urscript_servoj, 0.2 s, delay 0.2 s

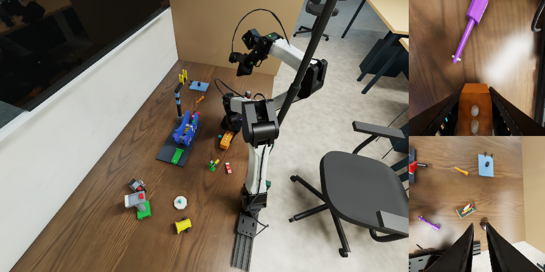R joints -34 57 64 -66 -2 -38, 201 -378 237, 44 -27 -86, 0 -95 30, 21. L joints -63 116 81 -47 9 35, 161 -124 38, -7 -20 -98, -99 17 4, 41. Camera 117 508 782, 19 -59 -79, -95 -31 0
servoj([-0.5980, 0.9983, 1.1248, -1.1541, -0.0322, -0.6629]) # right
rq_move(199) # right
servoj([-1.1046, 2.0186, 1.4059, -0.8125, 0.1656, 0.6181]) # left
rq_move(145) # left

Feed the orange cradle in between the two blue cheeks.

rq_move(197) # right
servoj([-1.1052, 1.9727, 1.4267, -0.8121, 0.1629, 0.6180]) # left
rq_move(178) # left
